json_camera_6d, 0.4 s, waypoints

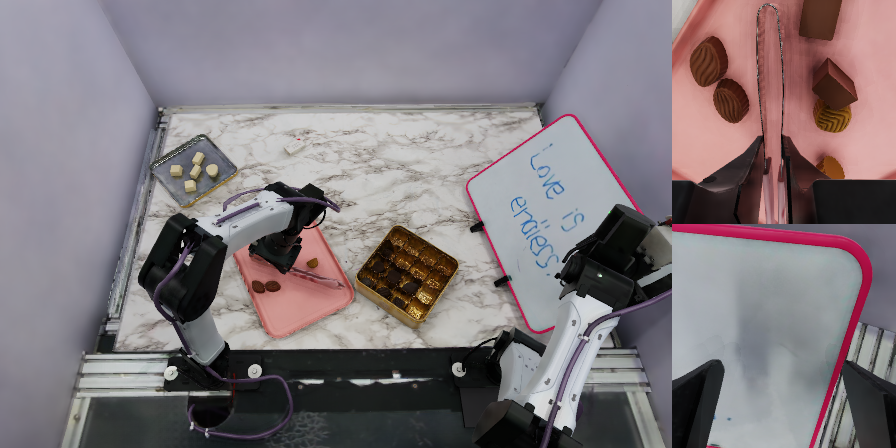R 532 87 795, 82 0 57, 33 82 -47, 88. L -124 96 982, -34 43 84, 35 -77 54, 13. Camera 953, 0 -50 -87
{"right": {"position": [0.532, 0.087, 0.795], "rotation": [0.469, -0.572, -0.673, 0.329, 0.821, -0.467], "gripper": 0.088}, "left": {"position": [-0.124, 0.096, 0.982], "rotation": [-0.871, -0.478, -0.112, 0.351, -0.767, 0.537], "gripper": 0.013}}

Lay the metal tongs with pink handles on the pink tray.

{"right": {"position": [0.532, 0.086, 0.795], "rotation": [0.471, -0.569, -0.674, 0.322, 0.822, -0.469], "gripper": 0.088}, "left": {"position": [-0.124, 0.107, 1.001], "rotation": [-0.868, -0.483, -0.114, 0.352, -0.762, 0.543], "gripper": 0.000}}
